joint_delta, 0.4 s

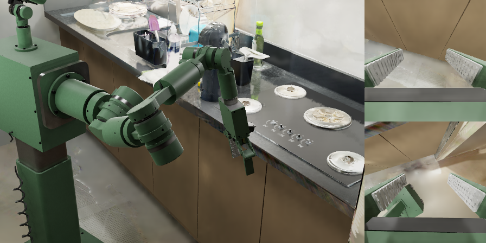R joints 122 31 71 111 112 -85 -139, 267 -689 99, 19 -12 -97, -53 -85 0, 85. L joints -79 -90 105 -101 19 43 -23, 620 418 -285, 76 0 -65, 1 -100 1, 85. Torso joints 95. Base. Camera -751 -1315 855, 68 57 -46, 64 -77 0

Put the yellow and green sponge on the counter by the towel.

B518491519
